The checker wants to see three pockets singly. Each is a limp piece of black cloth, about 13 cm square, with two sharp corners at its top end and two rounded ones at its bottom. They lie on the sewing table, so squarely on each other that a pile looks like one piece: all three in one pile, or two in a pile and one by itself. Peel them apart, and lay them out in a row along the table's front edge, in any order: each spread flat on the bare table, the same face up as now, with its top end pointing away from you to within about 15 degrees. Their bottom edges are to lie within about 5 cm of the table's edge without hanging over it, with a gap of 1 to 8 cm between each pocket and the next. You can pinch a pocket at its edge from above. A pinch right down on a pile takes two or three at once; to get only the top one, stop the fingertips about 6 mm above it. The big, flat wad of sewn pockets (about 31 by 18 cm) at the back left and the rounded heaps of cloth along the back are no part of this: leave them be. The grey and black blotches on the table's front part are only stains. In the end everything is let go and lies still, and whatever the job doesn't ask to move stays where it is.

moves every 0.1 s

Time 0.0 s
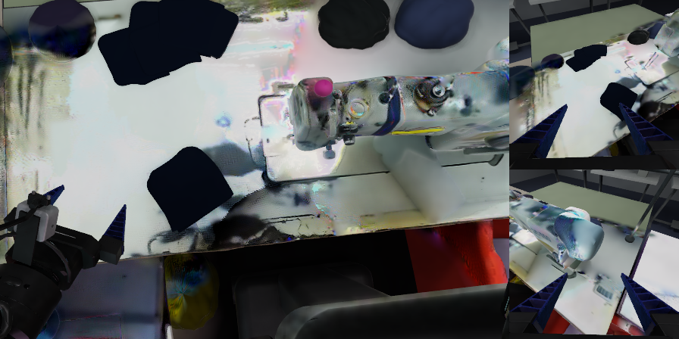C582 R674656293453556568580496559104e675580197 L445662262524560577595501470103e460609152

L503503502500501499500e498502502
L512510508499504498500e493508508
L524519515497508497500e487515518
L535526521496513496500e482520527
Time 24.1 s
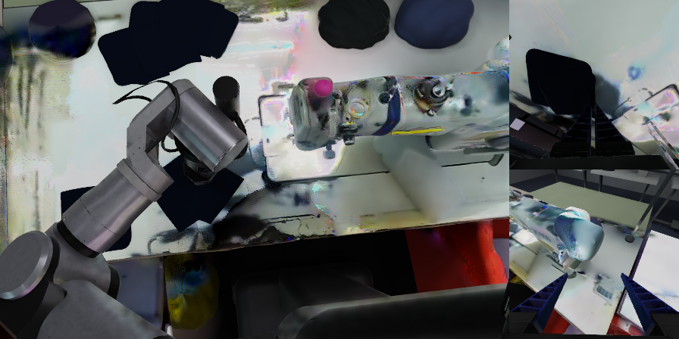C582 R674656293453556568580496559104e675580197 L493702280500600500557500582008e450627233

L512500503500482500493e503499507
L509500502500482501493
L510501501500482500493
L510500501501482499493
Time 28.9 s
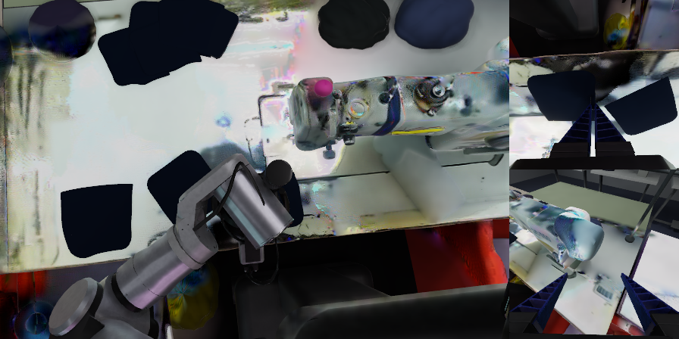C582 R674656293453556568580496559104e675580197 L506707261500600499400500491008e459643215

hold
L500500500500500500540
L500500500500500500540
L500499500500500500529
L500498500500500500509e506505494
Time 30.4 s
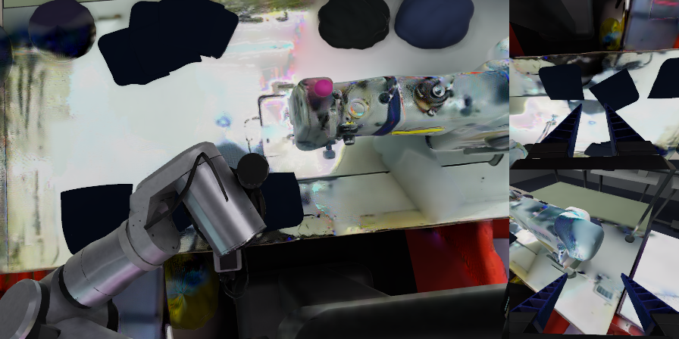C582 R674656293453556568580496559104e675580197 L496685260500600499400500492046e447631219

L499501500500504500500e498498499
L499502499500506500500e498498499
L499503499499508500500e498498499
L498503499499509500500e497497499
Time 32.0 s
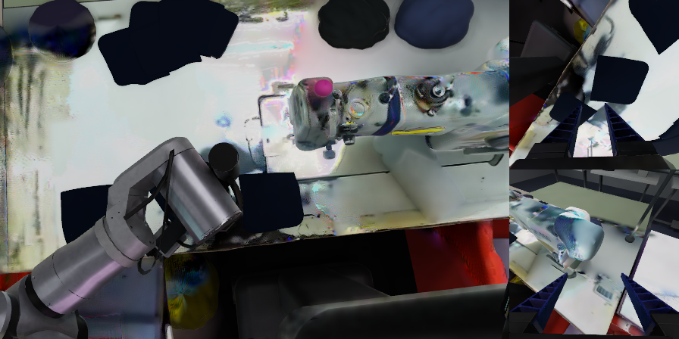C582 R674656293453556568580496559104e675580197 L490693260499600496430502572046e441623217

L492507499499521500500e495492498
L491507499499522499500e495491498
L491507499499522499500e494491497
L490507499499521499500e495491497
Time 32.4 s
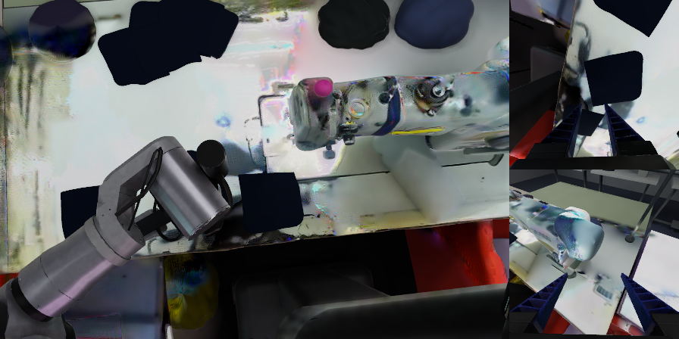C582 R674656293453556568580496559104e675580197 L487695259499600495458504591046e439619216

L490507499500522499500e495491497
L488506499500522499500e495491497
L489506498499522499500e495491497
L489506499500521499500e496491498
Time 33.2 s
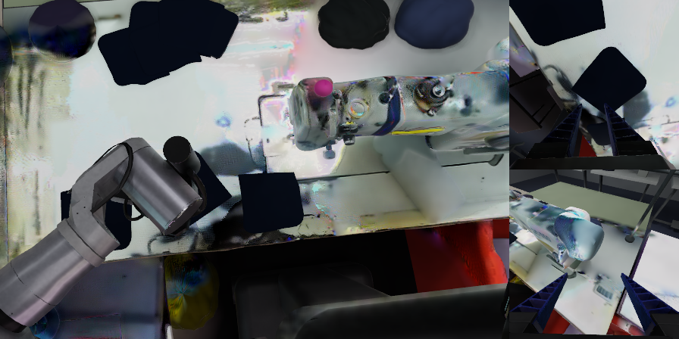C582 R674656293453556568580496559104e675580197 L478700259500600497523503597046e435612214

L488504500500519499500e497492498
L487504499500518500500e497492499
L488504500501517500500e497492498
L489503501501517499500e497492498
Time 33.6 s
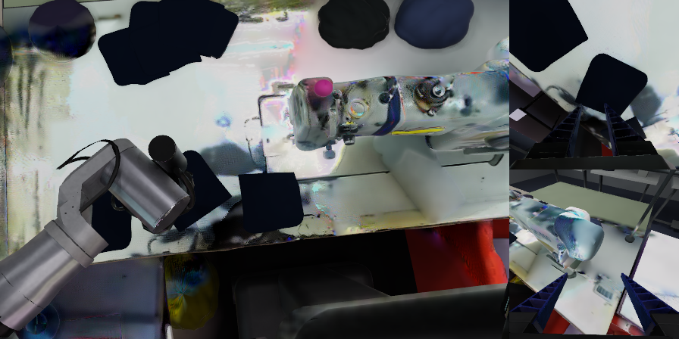C582 R674656293453556568580496559104e675580197 L473701259500600498549502587046e434609213

L488503499500516500500e497492498
L488503499500515500500e498493499
L490502500501514500500e498493498
L490502501501512500500e498494498
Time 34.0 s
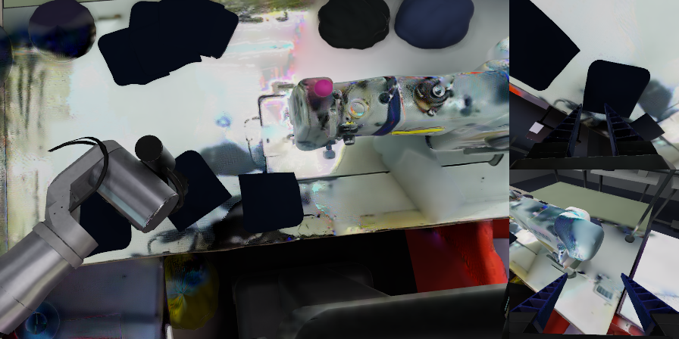C582 R674656293453556568580496559104e675580197 L469702259500600499567501574046e433606213

L491502500500511500500e498495499
L491502500500510500500e499495499
L493501501501509500500e499495499
L494501500501507500500e499496499
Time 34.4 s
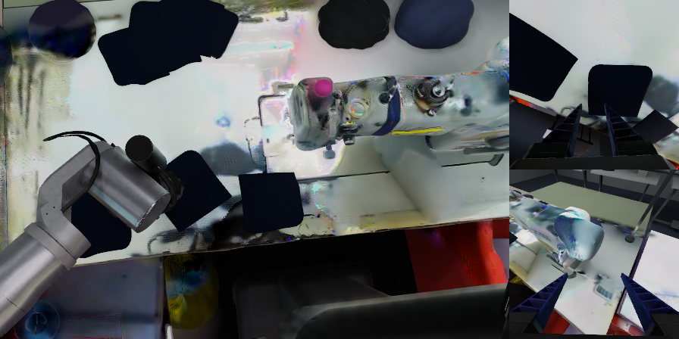C582 R674656293453556568580496559104e675580197 L466703260500600500577500564046e433604213

L495501499500506500500e499497499
L496501499500504500500e500498500
L498500500e500499500
Le500500500
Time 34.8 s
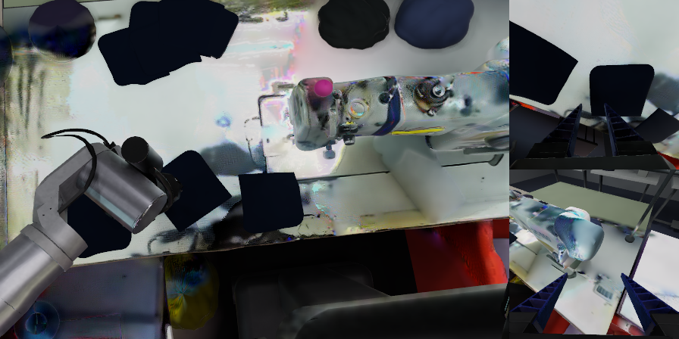C582 R674656293453556568580496559104e675580197 L465703259500600500580500561046e432603212

hold
hold
hold
hold
L499504501500501500494
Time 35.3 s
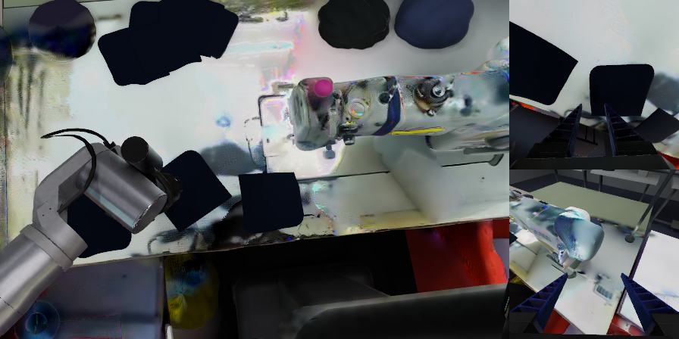C582 R674656293453556568580496559104e675580197 L465703259500600501580500560046e432603212

L499508502500502500494
L501510502
L501509503
L501508502
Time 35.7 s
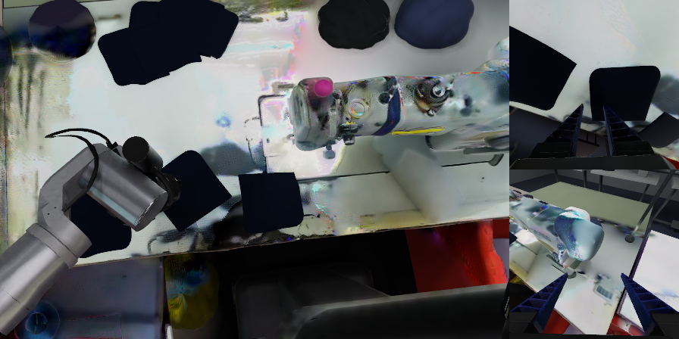C582 R674656293453556568580496559104e675580197 L464707260500600500581500559041e433606213

L501507502
L501505502
L501502502
L501500502
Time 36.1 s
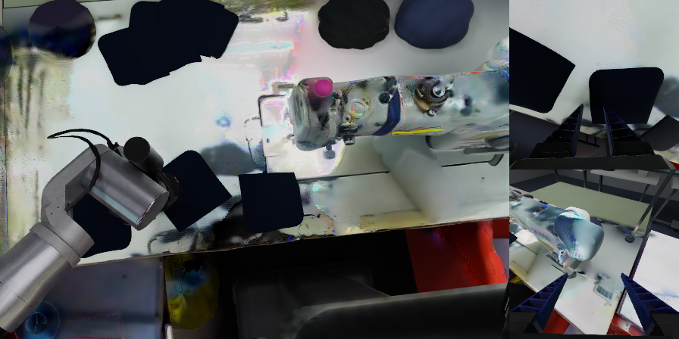C582 R674656293453556568580496559104e675580197 L464708260500600500581500559041e433607213

L501500502500501500460
L501500502500501500460
L501501500500500500475
L500501500500500500493
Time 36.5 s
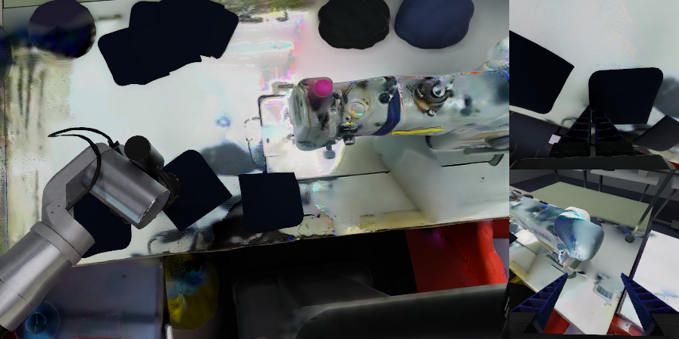C582 R674656293453556568580496559104e675580197 L464708260500600500581500559009e433607213

L500500500500500500493
L500500500500500500493
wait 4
L500489500
L500478500
L499484501
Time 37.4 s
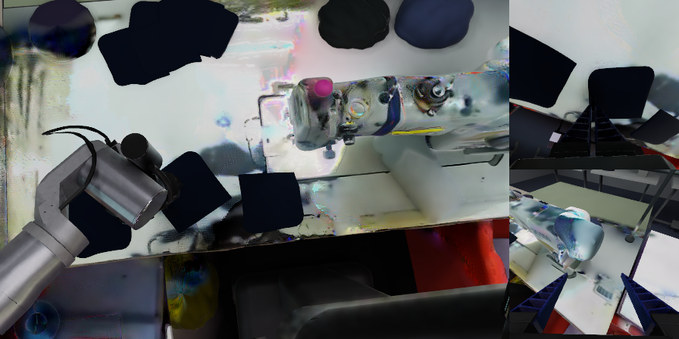C582 R674656293453556568580496559104e675580197 L464704260500600500581500559009e433604213

L500495501
hold
hold
hold
L502499497500492500493
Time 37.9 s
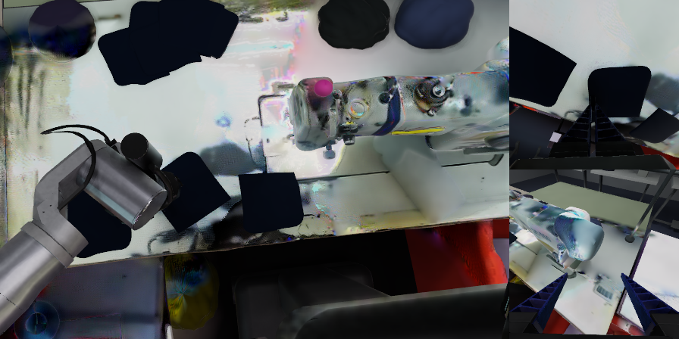C582 R674656293453556568580496559104e675580197 L465703260500600500579500561009e432604213

L505500494500484500493
L507501492500482500493
L508501492500482500493
L508501493500482500493
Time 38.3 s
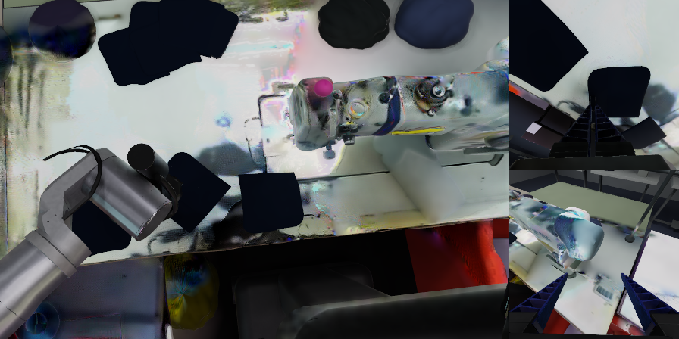C582 R674656293453556568580496559104e675580197 L467703258499600500562500578009e432604211

L509501493500481499493
L509501493500481499493
L510501494500482500493
L510501495500482500493
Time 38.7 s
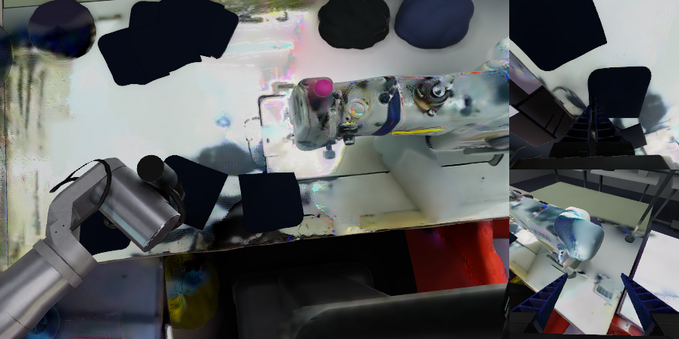C582 R674656293453556568580496559104e675580197 L471703255499600500534500594008e433606208

L511501495500482499493
L510501495500482500493
L510501496500482500493
L511501497500482499493
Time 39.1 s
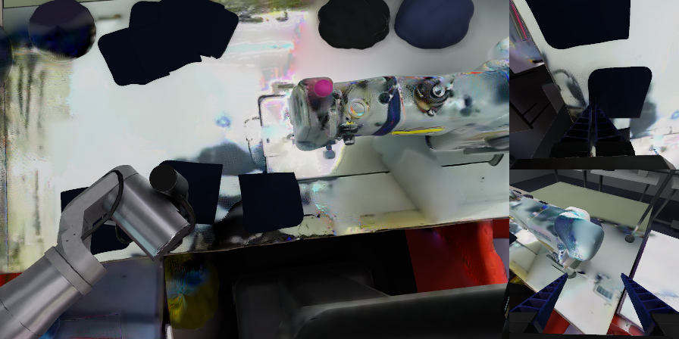C582 R674656293453556568580496559104e675580197 L475704253500600500506500600008e434609207

L511501498500481500493
L511501498500481500493
L511501499500482499493
L510501499500482500493
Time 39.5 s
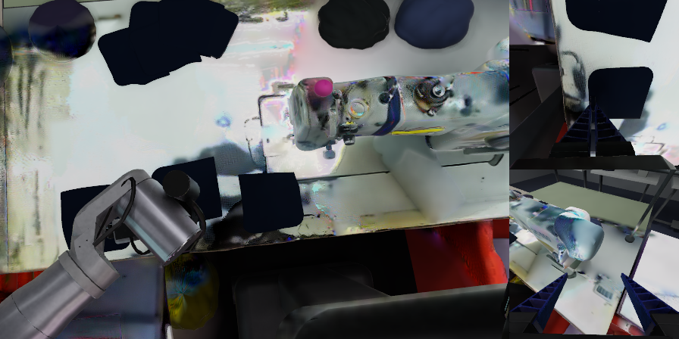C582 R674656293453556568580496559104e675580197 L479704253499600500477500597008e435614205

L511501500500482500493
L511502500500482499493
L510502501501481500493
L509502501500481500493
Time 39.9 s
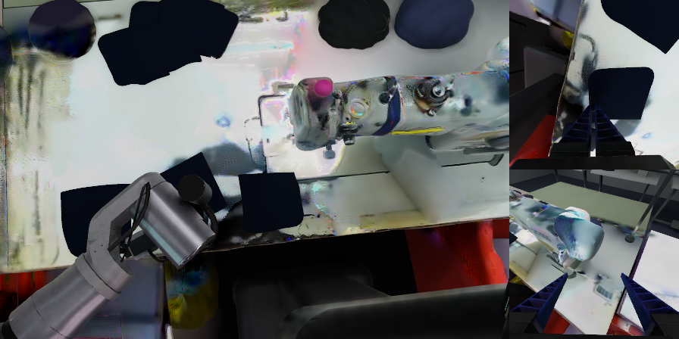C582 R674656293453556568580496559104e675580197 L483705253499600500450500587008e438620204

L510501501500482499493
L508502503500481500493
L509502503500481500493
L508502504501482500493
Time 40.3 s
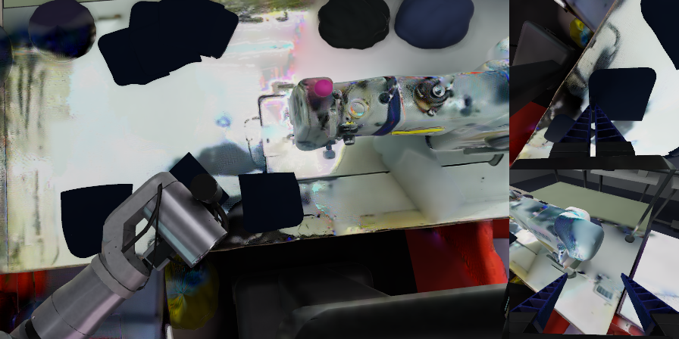C582 R674656293453556568580496559104e675580197 L486705254499600500427500569008e442626204

L507501504501483500493
L505501502500490499493
L504501503500490499493
L504502503500485500493
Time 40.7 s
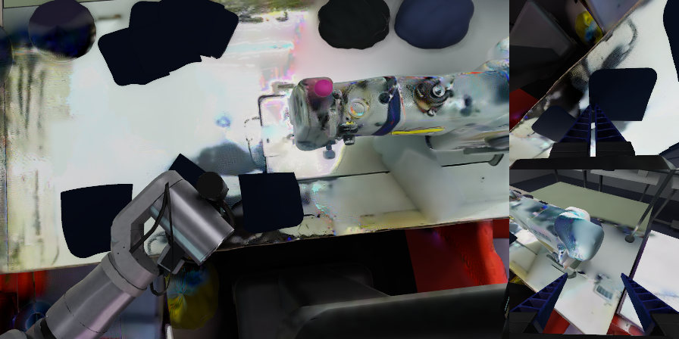C582 R674656293453556568580496559104e675580197 L488706256500600500415500553008e444629203

L504502502500488500493
L503502502500490500493e502502504
L502502502500488500493e501501505
L502501503500489500493
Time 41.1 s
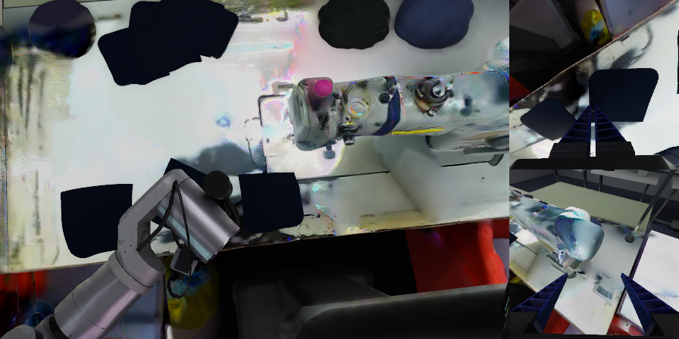C582 R674656293453556568580496559104e675580197 L489706256500600500407500537008e446631204

L502501502500493500493
L502501503500493500493
L501501504500491500493
L502501504500490500493e500501505
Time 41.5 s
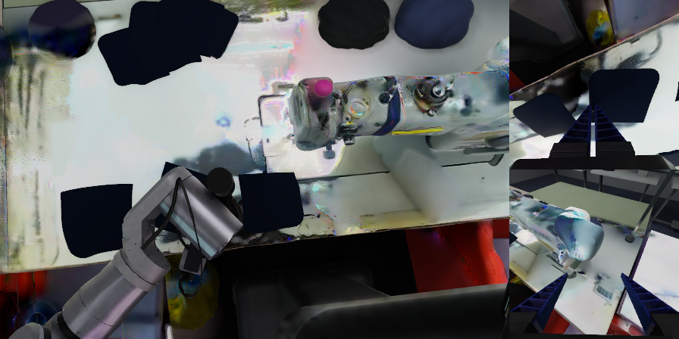C582 R674656293453556568580496559104e675580197 L490707257500600500403500525008e448633204

L501501503500491500493e499498505
L501502503500491500493
L501502503500489500493
L501501504500489500493
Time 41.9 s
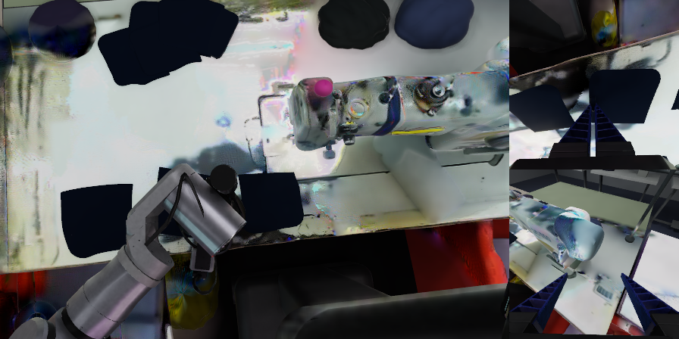C582 R674656293453556568580496559104e675580197 L490707258500600499401500510008e448634206

L500501503500492500493e499498504
L501502503501492500493e498498504
L500502502500490500493
L501502503500488500493
